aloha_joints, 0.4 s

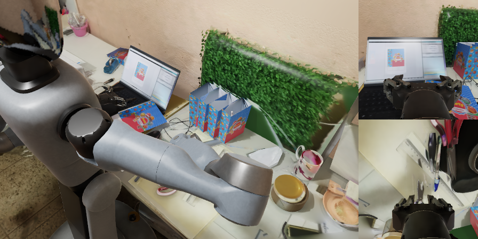R joints -141 -15 67 128 -52 -21 -59, 346 -377 39, 41 -29 -86, 57 82 -1, 36. L joints 99 -81 -35 -128 -8 14 7, 415 202 134, 95 -15 -27, -16 -99 0, 103. Camera -171 -617 957, 53 46 -72, 65 -76 0
[1.728, -1.422, -0.605, -2.239, -0.140, 0.244, 0.128, 1.00, -2.463, -0.257, 1.164, 2.226, -0.914, -0.375, -1.028, 0.35]

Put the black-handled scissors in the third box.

[1.728, -1.422, -0.605, -2.239, -0.140, 0.244, 0.128, 1.00, -2.501, -0.287, 1.157, 2.214, -0.914, -0.416, -1.011, 0.35]
